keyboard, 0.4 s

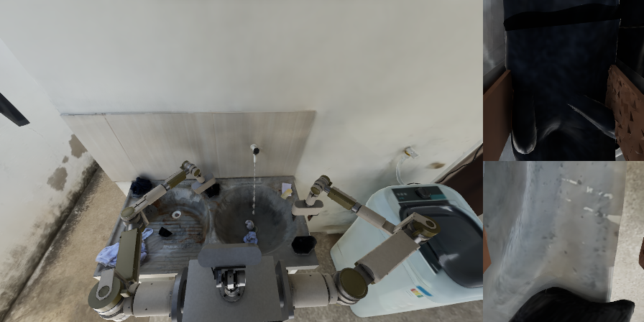R 363 1063 523, 0 100 0, 100 0 3, 84. L -213 1133 761, 11 96 24, 80 -23 55, 43. Camera 1163, 1 74 68, 100 -1 0

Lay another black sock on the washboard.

L> a7 r66 s16 x43
